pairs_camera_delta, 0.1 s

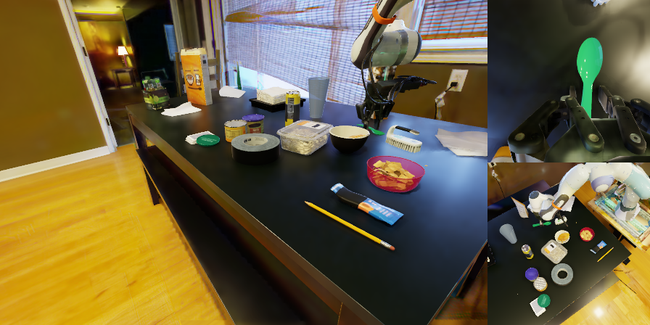R 485 -137 895, 7 90 43, -99 11 -8, 38. Camera 324, -6 -89 -45

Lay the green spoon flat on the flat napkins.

position x=-2 y=+2 z=+6 rotation rx=+0.6 ry=-0.2 rz=+0.6 grip=+1
